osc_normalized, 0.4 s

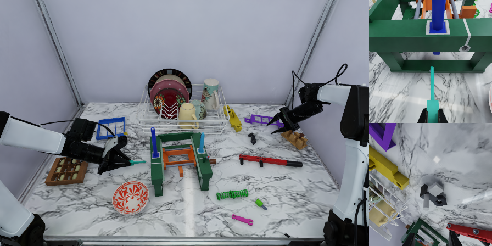R 458 -373 91, 21 60 -77, -74 -41 -53, 34. L 277 206 74, 15 -83 -53, -99 -17 -1, 11. Camera -186 11 652, 77 -1 -64, 0 -100 2

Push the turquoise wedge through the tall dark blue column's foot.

[0.000, 0.000, 0.000, 0.000, 0.000, 0.000, 0.26, 0.008, -0.056, -0.005, 0.000, -0.006, -0.003, 1.00]
